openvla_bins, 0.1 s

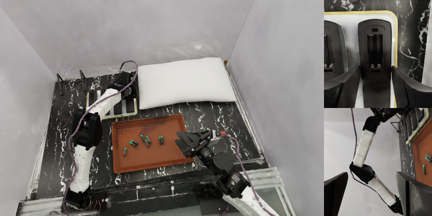R 74 119 731, -57 -69 44, 2 53 85, 82. L -198 -75 1082, -7 -14 99, 99 -12 6, 49. Camera 917, -1 -52 -85

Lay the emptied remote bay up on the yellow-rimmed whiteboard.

128 128 128 128 128 128 233 128 127 128 128 128 128 17
